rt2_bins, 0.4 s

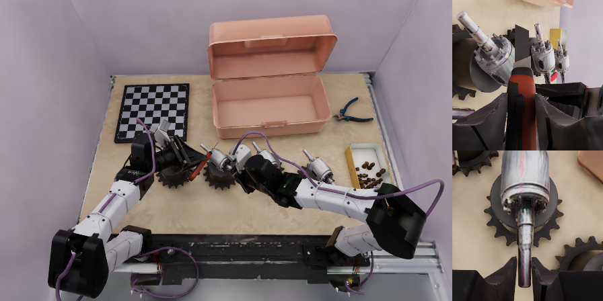R 225 -1 97, 54 57 -62, 74 -67 3, 16. L 261 123 161, 55 -73 -41, 2 -48 88, 31. Camera -145 12 977, 47 3 -88, 2 -100 -3

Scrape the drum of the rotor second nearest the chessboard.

0 128 128 128 128 128 128 255 128 128 128 129 128 128 255
